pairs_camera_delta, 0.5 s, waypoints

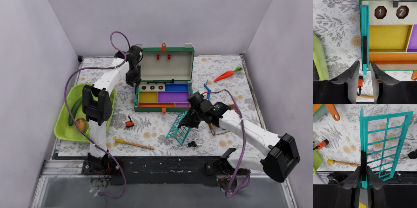R 128 90 917, -30 12 95, 78 60 17, 8. L -119 -108 1037, 2 20 98, 100 1 -2, 20. Camera 972, -3 -51 -86

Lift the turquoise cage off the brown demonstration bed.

R: position x=-29 y=+2 z=+16 rotation rx=+3.2 ry=-4.6 rz=-0.7 grip=-8 | L: position x=+0 y=+0 z=+0 grip=+1
